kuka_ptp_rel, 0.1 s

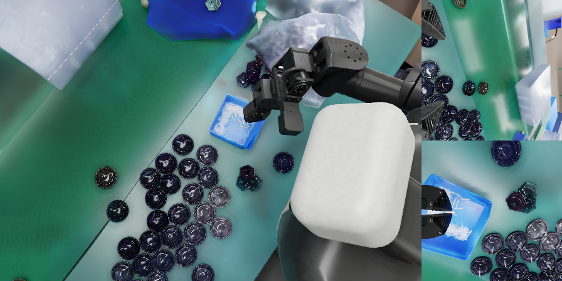R joints 19 -24 6 -132 51 -15 88, 266 -122 75, 13 40 -91, 77 53 34, 2. L joints 33 7 60 -140 1 45 -78, 259 439 202, 74 -33 -59, -38 -92 3, 92. Camera 219 119 1098, 9 -13 -99, -81 -59 0

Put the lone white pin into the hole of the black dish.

R: PTP_REL {A1 1.06, A2 0.43, A3 -2.48, A4 -0.32, A5 -3.70, A6 3.56, A7 0.63}
R: GRIP(0.0)
